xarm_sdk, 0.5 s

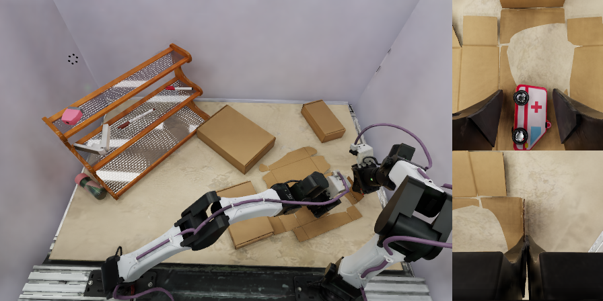R 327 -454 36, 44 20 -88, 38 -93 -2, 1. L 282 -334 21, 33 -78 -53, -92 -39 -1, 60. Camera -89 -3 856, 56 1 -83, 3 -100 0
right.set_servo_cartesian([327.0, -453.9, 35.7, -178.8, -28.9, 21.7])
right.set_gripper_position(9)
left.set_servo_cartesian([282.3, -334.0, 21.1, -179.1, -57.9, -67.9])
left.set_gripper_position(588)

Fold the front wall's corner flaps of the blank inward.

right.set_servo_cartesian([327.3, -454.0, 35.7, -178.9, -28.9, 21.7])
right.set_gripper_position(0)
left.set_servo_cartesian([267.7, -301.6, 76.5, -181.4, -57.4, -64.5])
left.set_gripper_position(580)
